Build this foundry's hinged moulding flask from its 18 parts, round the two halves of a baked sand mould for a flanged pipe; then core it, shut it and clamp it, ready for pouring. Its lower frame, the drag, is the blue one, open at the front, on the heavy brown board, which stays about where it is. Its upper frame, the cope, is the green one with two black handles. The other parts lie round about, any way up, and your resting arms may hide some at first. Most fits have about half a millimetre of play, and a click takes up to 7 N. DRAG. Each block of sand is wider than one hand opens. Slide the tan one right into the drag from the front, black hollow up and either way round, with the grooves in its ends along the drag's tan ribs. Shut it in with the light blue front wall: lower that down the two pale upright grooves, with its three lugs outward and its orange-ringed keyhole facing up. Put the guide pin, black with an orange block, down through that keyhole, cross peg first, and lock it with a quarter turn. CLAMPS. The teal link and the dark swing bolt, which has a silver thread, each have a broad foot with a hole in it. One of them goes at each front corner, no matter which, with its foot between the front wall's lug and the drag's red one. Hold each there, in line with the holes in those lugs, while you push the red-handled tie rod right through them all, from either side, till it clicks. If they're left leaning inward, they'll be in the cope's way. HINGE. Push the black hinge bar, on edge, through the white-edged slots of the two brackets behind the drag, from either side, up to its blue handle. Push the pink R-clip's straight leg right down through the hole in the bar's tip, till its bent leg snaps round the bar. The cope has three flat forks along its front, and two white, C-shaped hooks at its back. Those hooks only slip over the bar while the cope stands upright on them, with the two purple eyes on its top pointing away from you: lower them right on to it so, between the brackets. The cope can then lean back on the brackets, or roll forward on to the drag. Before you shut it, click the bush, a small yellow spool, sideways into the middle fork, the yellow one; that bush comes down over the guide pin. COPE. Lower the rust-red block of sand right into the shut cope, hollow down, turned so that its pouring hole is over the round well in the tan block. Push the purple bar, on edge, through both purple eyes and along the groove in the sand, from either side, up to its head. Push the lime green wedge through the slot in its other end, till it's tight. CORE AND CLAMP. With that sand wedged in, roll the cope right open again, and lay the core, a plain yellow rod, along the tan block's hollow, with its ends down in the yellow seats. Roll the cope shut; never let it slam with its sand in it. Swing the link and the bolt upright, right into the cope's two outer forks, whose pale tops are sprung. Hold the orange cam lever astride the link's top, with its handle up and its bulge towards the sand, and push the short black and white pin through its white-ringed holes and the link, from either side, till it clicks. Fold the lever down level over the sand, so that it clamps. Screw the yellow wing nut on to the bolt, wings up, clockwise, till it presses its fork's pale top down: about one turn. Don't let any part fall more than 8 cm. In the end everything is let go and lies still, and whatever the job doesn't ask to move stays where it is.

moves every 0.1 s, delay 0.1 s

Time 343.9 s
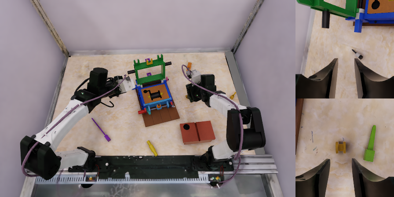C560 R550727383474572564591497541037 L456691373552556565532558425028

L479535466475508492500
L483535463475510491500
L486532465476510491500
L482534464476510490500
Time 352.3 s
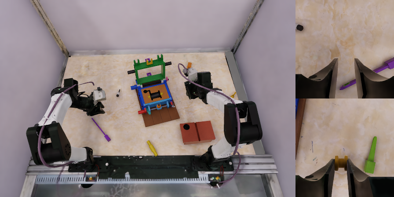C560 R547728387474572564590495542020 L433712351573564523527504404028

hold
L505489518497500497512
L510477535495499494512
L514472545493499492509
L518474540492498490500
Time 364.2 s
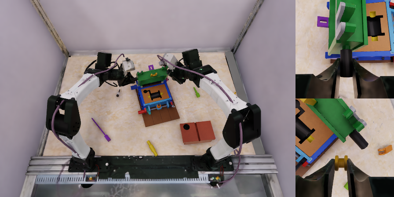C560 R521692389452568555548468582020 L472700389583546530527513405019

R469482479498471488490
R469480479498471488490
R470481479498471488490
R470484478498471488490
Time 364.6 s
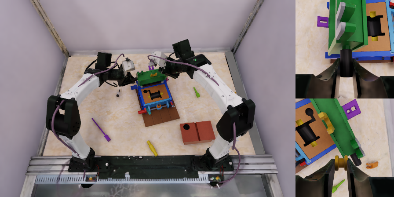C560 R510682389446571546523460589020 L472700388583546530527513405019

R472488477497471488490
R476496477496473488490
R481502477495476489490
R487508477494480490490
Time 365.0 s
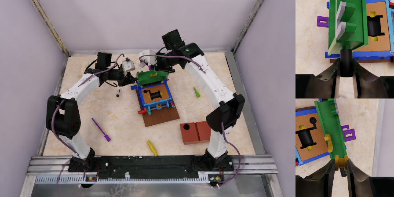C560 R500675388443573537498454589020 L472700388583546530527513405019

R490509478494483492490
R494509480494488494490
R497510482494491496490
R498513484494494498490
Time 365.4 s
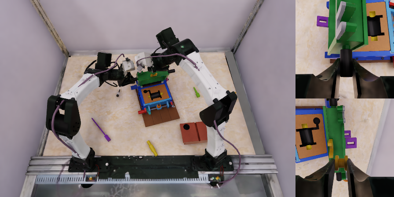C560 R497675387444577530484454587020 L472700388583546530527513405019

R498514487494495498490
R497517489494495499490
R497517490495495499490
R497516490495496499490
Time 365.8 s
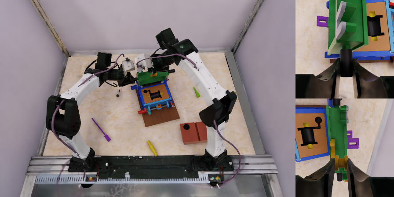C560 R497676386444578529482455587020 L472700388583546530527513405019

R497511491495496500490
R497507491496497500490
R497506491496497500490
R497506491496497501490
R497506491496497500490
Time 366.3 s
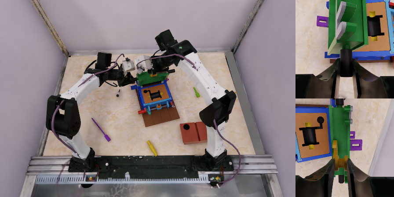C560 R497678386445579527480456588020 L472700388583546530527513405019

R498506492497497500490
R500504494
R500503495
R501500497
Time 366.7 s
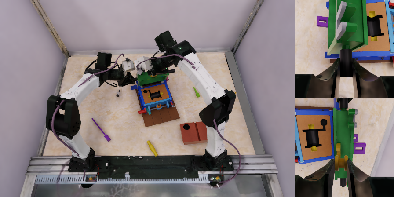C560 R497680385444579524478458588020 L472700388583546530527513405019

R501497498
R501497498
R502497498
R501497499
R501497499
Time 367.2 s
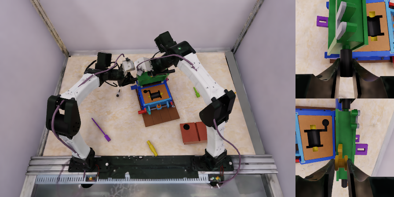C560 R496681384444580523478459588020 L472700388583546530527513405019

R501497500
R501497500
R501497500
R501497500
R501500501
R500503502
R500505503
R500507504
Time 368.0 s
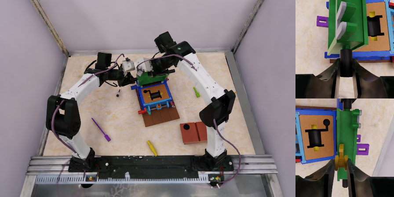C560 R497681384444580522477460589020 L472700388583546530527513405019

R499504506
R499501507503501502490
R498498507503501502490
R499498507503501502490
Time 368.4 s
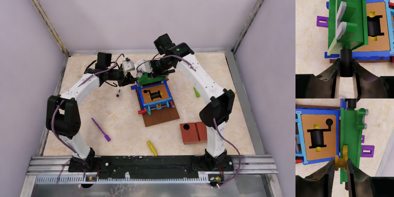C560 R497684383445581521477462589020 L472700388583546530527513405019

R499498507503501502490
R499499507503501502490
R499500507503501502490
R500501507
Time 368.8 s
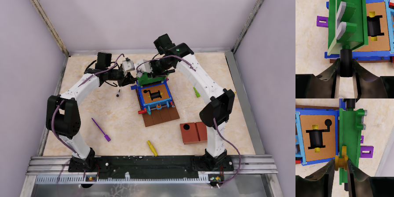C560 R496684384445581521477461589020 L472700388583546530527513405019

R499502508
R499504508
R499504508
R500504508
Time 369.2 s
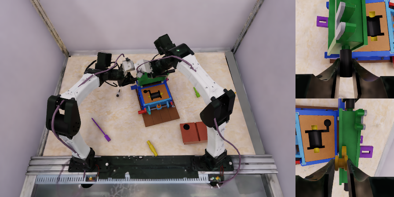C560 R496684384444580522477460589020 L472700388583546530527513405019

R500504508
R500504508
R499504508
R499504508
R499504507
R499504506
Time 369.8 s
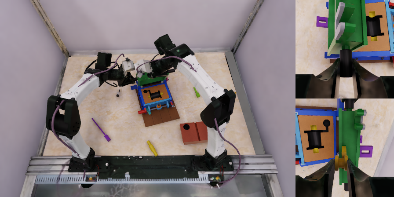C560 R496684384444580523478459589020 L472700388583546530527513405019

R498504505
R499504504
R499505503
R499505502
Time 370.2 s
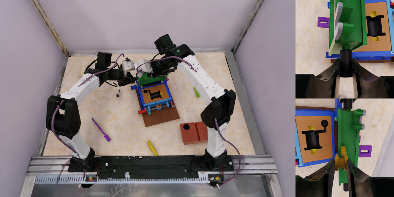C560 R496684385443579524478458588020 L472700389583546531527514405019

R500505501 L500500498
R500505501 L501500498
R500505500 L501500498
R500505501 L501500498
R500505500 L501500498
R500505500 L500500498
R500505500 L500500498
R500505500 L501500498
R500505500 L501500498
R500506499 L500500498
R499506498 L501500498
R500507497 L501500498
R500507496 L500500498
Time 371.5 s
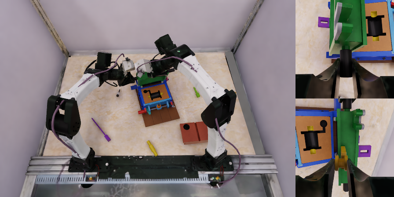C560 R496684385443578525479457588020 L472700389583546531527514405019

R500508495
R500509494497500498490
R500508496497500498490
R501507498497500498490
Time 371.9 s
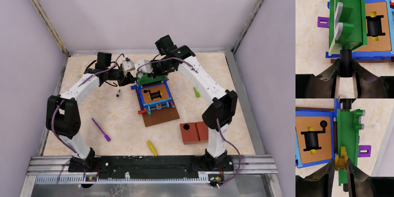C560 R496684385442578525479456587020 L472700389583546530527514405019

R501507500497500498490
R500506501497500498490
R499506501497500498490
R499505502497500498490
R499505502498500498490
R499505502
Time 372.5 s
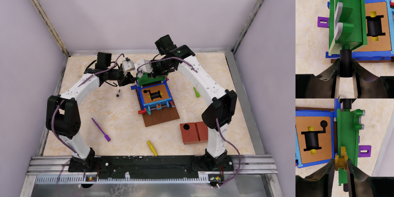C560 R496684385442578524479457588020 L472700389583546530527514405019

R499506502
R499505502
R499506502
R499506502
R499505502
R499505502
R499505502
R499505502
R499505502
R499505502
R499505502
R499502500
R500499499
R500495498499500499490
R500492497
R500488499498499499490
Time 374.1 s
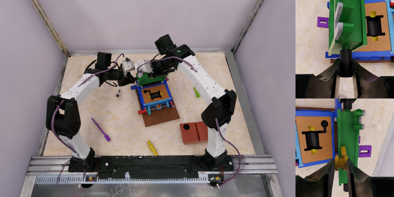C560 R496684385443578524478458588020 L472700389583546530527513405019

R499485501497499498490
R500484501 L499500503
R500485500 L500500503
R500486499 L500500502
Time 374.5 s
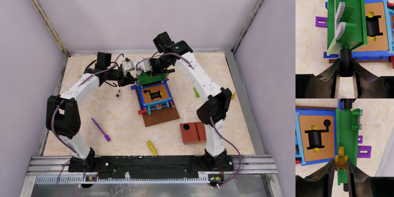C560 R496684385445581520477463590020 L472700388584546529526512404019

R500486499503499501490 L500500502
R500486499503499501490 L500500502
R500486499503499501490 L500500502
R500487499 L500500502
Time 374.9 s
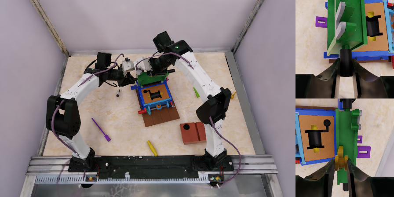C560 R496683386445581520477462590020 L472700387584546528526511404019

R501492497 L499499506
R502498495 L497499508503498501500
R503501494 L497499508503498501500
R503501495 L497499508503498501500
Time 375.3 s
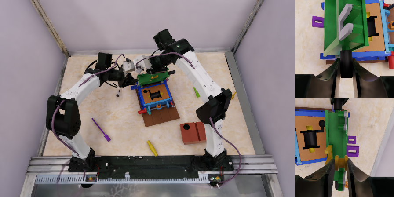C560 R495680386443579522477459588020 L473700386585546527525510404019

R503501496 L498499507503498501500
R502500497 L498499507503498501500
R501499498 L499499506503499500500
L499500504
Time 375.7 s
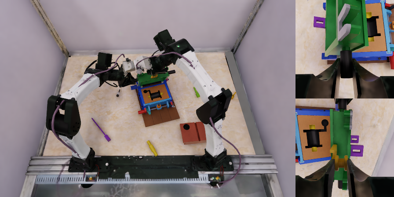C560 R496681385444580521477461589020 L473700387584546528525512404019

L499500502
hold
L499502499
L499502499
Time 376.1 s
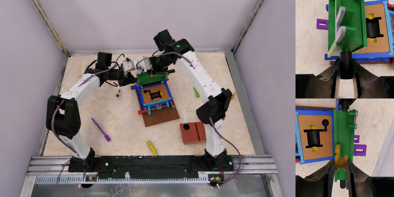C560 R496681385444580521477461589020 L473700388584545529526514404019

L499502499
L499502499
L499502499
L499502499
L499502499
L499502499
R501500498502500501490 L499502499
R501502496504501501490 L499502499
R501502495504501501490 L499502499
R499496500505501502490 L499502499
R496491504506501503490 L499502499
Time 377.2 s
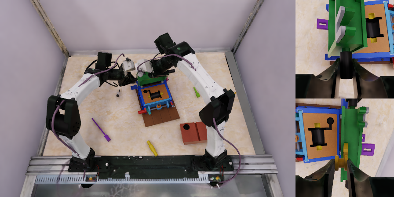C560 R498683383445581520476462589020 L473700388584545529526514404019

R495495504504500502490 L500502499
R496498502 L500502498
R496499501 L500502498
R497499501 L500502498
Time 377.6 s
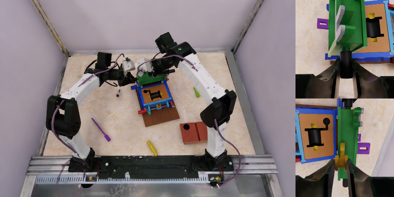C560 R497682384444580523477459588020 L473700388584546529526513404019

R498499500
hold
hold
hold
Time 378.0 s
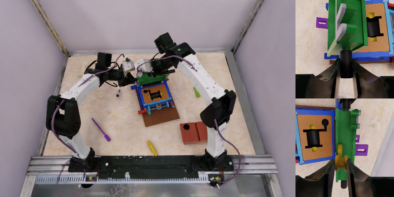C560 R496681384444579524477457588020 L473700388584546529526513404019

hold
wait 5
R500503500
R500504501
R500506502
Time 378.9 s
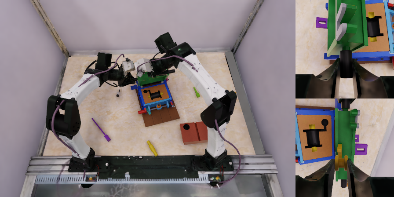C560 R497681384444579524477458588020 L473700388584546529526513404019

R499504503
R499504503
R499502504
R499502504
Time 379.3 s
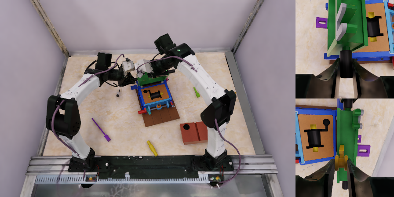C560 R497684384444580523477459588020 L473700388584546529526513404019

R499501504
R499502504
R500503503
R500502504
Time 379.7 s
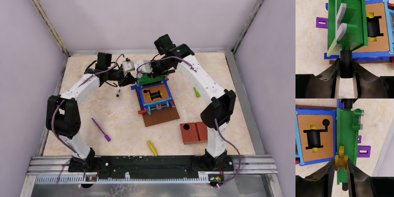C560 R496684384444580523477458588020 L473700388584546529526513404019

R500502504
R500501505
R500503505
R500503504
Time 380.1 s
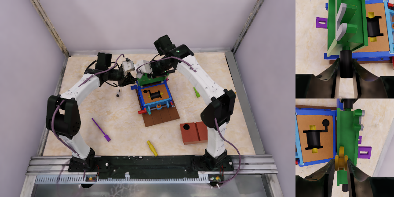C560 R496685385444580523477458588020 L473700388584546529526513404019

R500502504
R500500504
R501499503
R501499503
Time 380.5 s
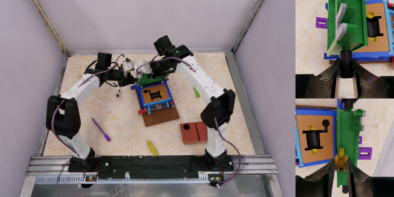C560 R496686385444580523477458588020 L473700388584546529526513404019

R501499503
R501499503
R500499502
R500499502
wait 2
R499504502
R499508504
R499509504
R499509504
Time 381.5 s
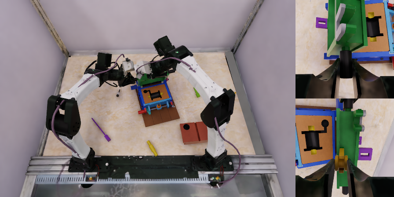C560 R496687385444580523477458588020 L473700388584546529526513404019

R499508504
R499507503
R498509503
R498512504
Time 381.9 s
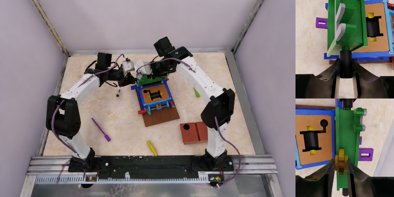C560 R496688386444579524478458588020 L473700388584546529526513404019

R498511504
R498509503
R499507503
R499506502
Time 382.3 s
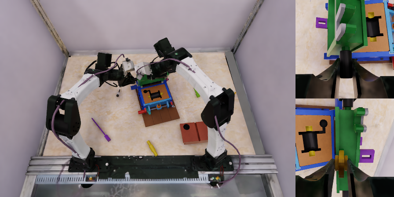C560 R496690387444579524478457588020 L473700388584546529526513404019

R499506502
R499506502
R499505502
R499505501
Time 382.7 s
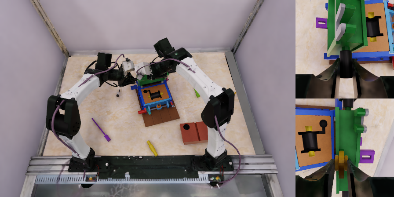C560 R496690387444579524477457587020 L473700388584546529526513404019

R499505501
R499505501
R499505501
R499505501
R499505501
R499505501
R499504501
R499504501
R499504501
R500503501
R500502502
R500502502500500500519
R500502502500500500519
R500502502500500500518
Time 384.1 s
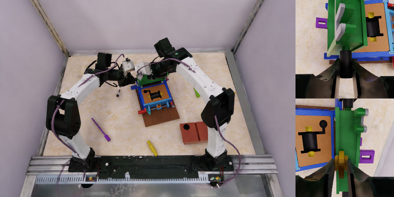C560 R495691387443579524477457587028 L473700388584546529526513404019

R502497497
R504496494
R504497494
R503497495
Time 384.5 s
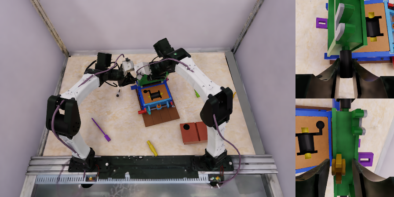C560 R495691389443578524477456587037 L472700388584545529526513404019

R506492494
R507487493
R512476492
R516465491
R514465493
R509473495
